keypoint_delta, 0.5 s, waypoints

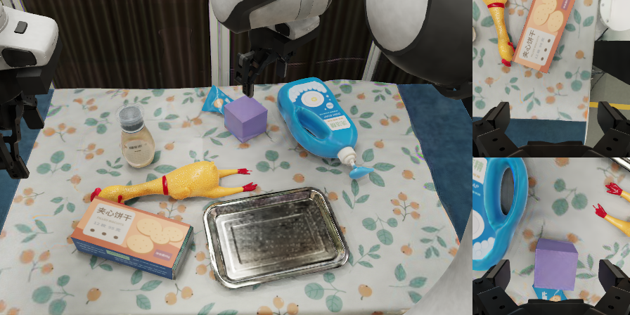R 57 597 708, -1 100 0, -74 -1 -67, 85. L -286 464 415, 1 100 -1, 6 -1 -100, 85. Camera 766, 0 76 65, 100 0 0

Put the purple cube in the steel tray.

R475548545509500490496501506
